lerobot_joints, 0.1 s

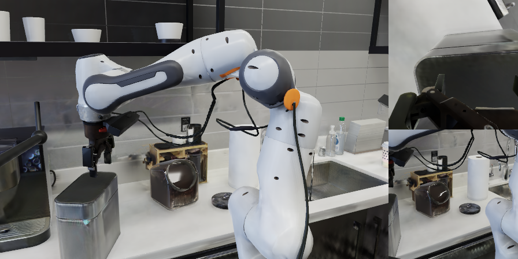R joints 88 -16 -41 -118 -18 110 -5, 398 335 262, 12 -3 -99, -85 52 -12, 83. Camera -591 382 617, 92 -32 -23, -33 -94 0
{"j1.pos": 88.2, "j2.pos": -15.6, "j3.pos": -40.7, "j4.pos": -117.8, "j5.pos": -17.8, "j6.pos": 109.7, "j7.pos": -5.0, "grip.pos": 100}

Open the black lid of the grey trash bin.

{"j1.pos": 97.2, "j2.pos": -17.1, "j3.pos": -41.9, "j4.pos": -119.4, "j5.pos": -18.7, "j6.pos": 111.9, "j7.pos": -1.8, "grip.pos": 100}
